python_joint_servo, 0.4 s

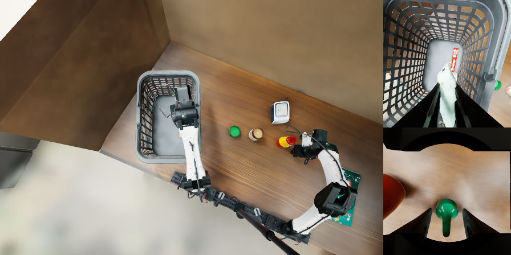R joints 7 128 92 -55 0 -9, 409 -199 16, -2 0 -100, 28 -96 0, 62. L joints 33 100 114 -84 -7 0, 303 471 299, 25 29 -93, 57 -81 -10, 22. Camera 92 328 1199, 17 7 -98, 41 -91 0
right.servo_j([0.126, 2.228, 1.605, -0.968, 0.001, -0.156])
right.gripper.move(0.062)
left.servo_j([0.578, 1.744, 1.996, -1.460, -0.116, -0.008])
left.gripper.move(0.022)

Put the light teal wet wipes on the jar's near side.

left.servo_j([0.564, 1.705, 2.049, -1.486, -0.108, 0.032])
left.gripper.move(0.000)
